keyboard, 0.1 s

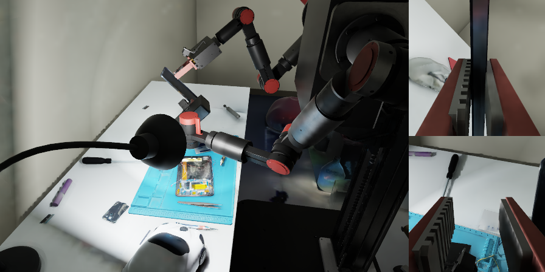R -90 339 947, -78 60 -19, -16 10 98, 26. L -49 474 991, -3 4 100, 72 -70 5, 7. Camera 608, 0 53 85, 100 0 0

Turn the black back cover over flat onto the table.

R> d15 r25 s13 k2 q2 j3 L> x7
